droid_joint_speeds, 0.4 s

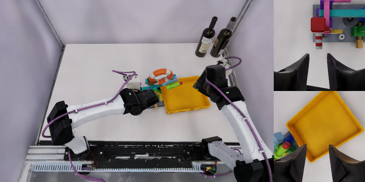R joints 11 57 58 -46 15 40, 274 -268 226, 72 -11 -68, -43 -85 -31, 41. L joints -65 91 75 -59 -44 -68, 221 56 171, 70 13 -70, 16 -99 -2, 28. Camera -170 12 970, 49 3 -87, 1 -100 -3

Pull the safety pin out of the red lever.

[0.00, 0.00, 0.00, 0.00, 0.00, 0.00, 0.50, 0.10, 0.04, -0.20, 0.32, 0.02, 0.12, 0.66]
